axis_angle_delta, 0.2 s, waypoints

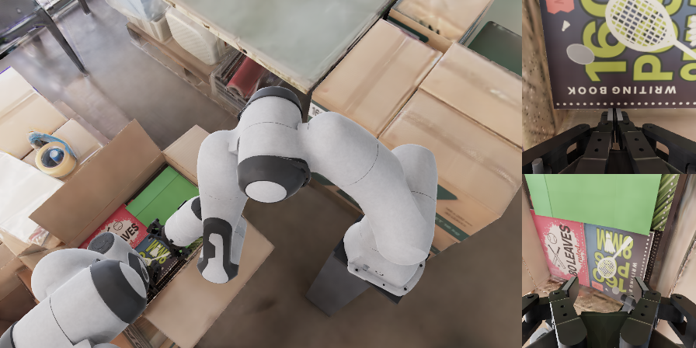R 464 58 361, 36 36 -86, -92 0 -39, 62. L 425 162 263, -23 2 -97, -1 -100 -1, 1. Camera 36 121 1557, 27 -32 -91, -77 -63 0

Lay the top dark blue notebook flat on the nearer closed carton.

right position: 0.0 0.0 0.0; rotation: 0.42 0.57 -0.70 0.1; gripper: 6.2
left position: 1.1 0.1 1.4; rotation: -0.37 -0.92 0.12 0.8; gripper: 0.0
